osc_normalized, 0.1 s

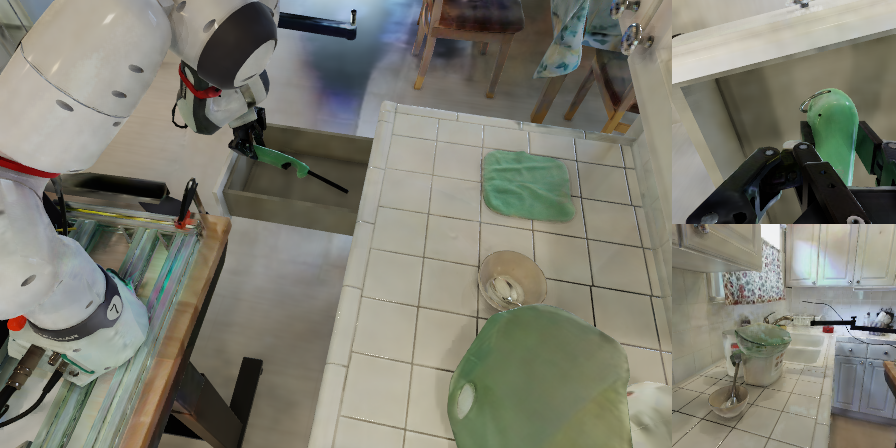R 102 543 -42, 13 6 -99, 26 96 9, 37. Camera 427 -226 831, -9 55 -83, 99 16 0

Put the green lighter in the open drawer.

[0.001, 0.002, -0.058, 0.000, 0.000, 0.000, 1.00]
